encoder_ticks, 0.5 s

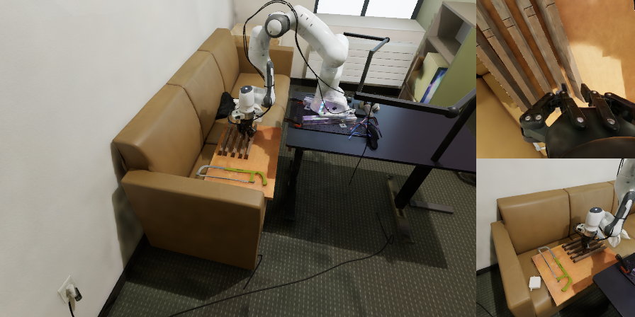R joints -5 58 10 -121 -69 174 0, 422 127 146, -4 2 -100, -93 38 4, 35. Camera 151 1418 1197, 18 -71 -68, -97 -25 0
1991,2711,2157,670,1260,4023,2044,35

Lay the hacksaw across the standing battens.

2167,2709,2110,682,1355,4049,2391,41
